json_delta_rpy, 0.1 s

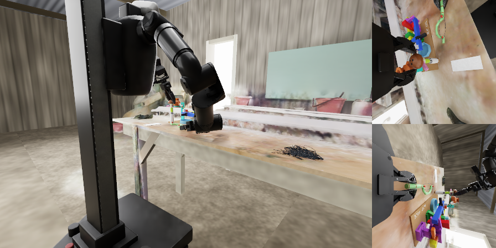R 305 -96 22, 36 89 -26, 93 -37 1, 16. L 466 140 160, 39 -15 -91, 40 92 2, 54. Camera -577 -840 258, 76 62 -18, 63 -77 0

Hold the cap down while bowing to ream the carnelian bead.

{"right": {"grip": 0.00}, "left": {"position": {"x": 0.3, "y": -0.7, "z": 0.1}, "grip": 0.75}}
